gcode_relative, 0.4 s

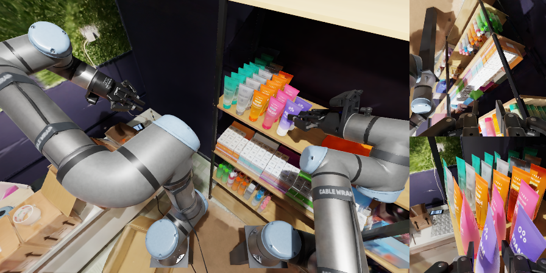R 351 -265 661, 74 48 -47, 53 -85 -5, 38. L 413 309 650, 2 -73 -68, 97 -14 18, 26. Camera -92 57 1097, 62 0 -78, 0 -100 0

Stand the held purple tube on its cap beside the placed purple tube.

T1 G91 G1 X-48.5 Y-31.1 Z31.9
